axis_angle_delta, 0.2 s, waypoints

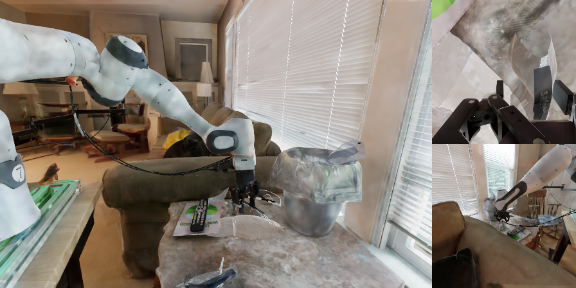R 643 184 44, 7 -15 -99, 90 43 0, 60. Camera 326 -478 483, 26 93 -25, 96 -27 2

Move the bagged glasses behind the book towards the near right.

position: 0.9 -0.1 -0.8; rotation: 0.05 -0.99 0.14 1.5; gripper: 6.0
